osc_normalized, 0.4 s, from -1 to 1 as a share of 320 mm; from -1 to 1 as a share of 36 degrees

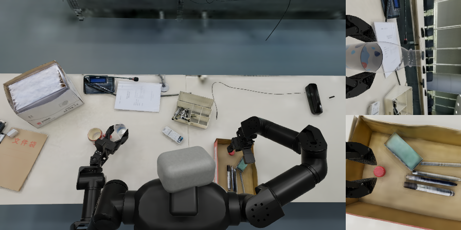R 306 -338 54, -8 -2 -100, -14 99 0, 29. L 418 313 123, 88 -41 -26, -42 -91 -1, 62. Camera 8 41 1311, 38 -1 -92, 1 -100 2

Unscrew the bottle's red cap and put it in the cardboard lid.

[0.000, 0.000, 0.000, 0.000, 0.000, 0.000, 0.38, 0.000, 0.001, -0.029, -0.005, 0.004, 0.002, -1.00]
